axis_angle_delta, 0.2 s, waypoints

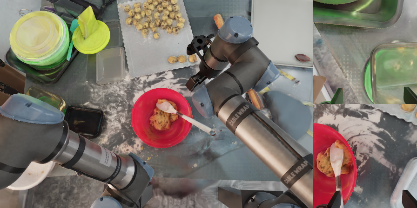R 462 -26 193, -10 22 -97, 61 -76 -23, 88. L 445 752 127, -6 -16 -98, -37 -91 18, 88. Camera 145 55 1013, 28 9 -96, 3 -100 -8

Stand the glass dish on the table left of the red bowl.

right position: -1.5 6.3 -6.2; rotation: 0.14 0.59 0.80 9.6
left position: 0.0 0.0 0.0; rotation: -0.82 0.39 -0.42 0.1
